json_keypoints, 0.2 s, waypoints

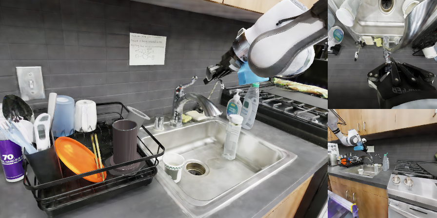R 596 43 252, 71 5 -71, -6 100 1, 0. Camera 99 575 405, 76 -53 -37, -54 -83 9
{"arm": {"points": [511.4, 37.0, 337.0, 596.8, 32.7, 252.3, 595.6, 52.7, 252.5]}}

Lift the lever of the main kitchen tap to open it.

{"arm": {"points": [550.4, 34.7, 322.2, 636.0, 30.4, 237.6, 634.6, 50.6, 237.6]}}
